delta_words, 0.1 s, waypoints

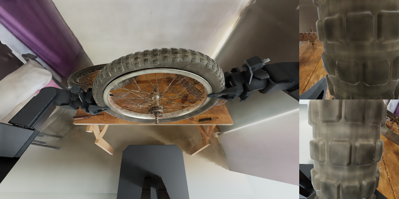R 216 280 199, -91 41 0, -1 -2 100, 35. L -184 373 205, 100 10 -1, -1 4 -100, 61. Base. Camera 619, 0 87 50, 100 0 0

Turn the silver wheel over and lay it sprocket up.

R right 1 down 1 near 1 tipaway 0 close 35 L left 5 down 21 near 1 open 1 B500500501
